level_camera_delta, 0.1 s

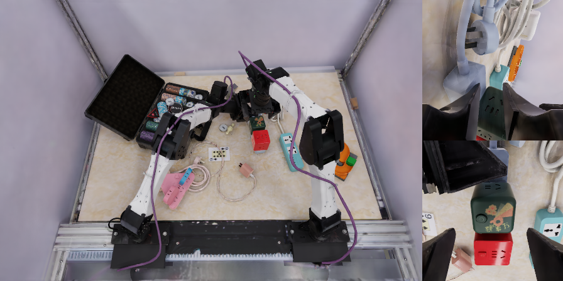R 149 859 590, -4 96 28, 99 0 14, 86. L 142 935 648, 90 40 16, 40 -92 8, 25. Camera 982, -3 87 49, 100 4 0

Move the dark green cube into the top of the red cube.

R500500500500500500501 L499507497498500502501
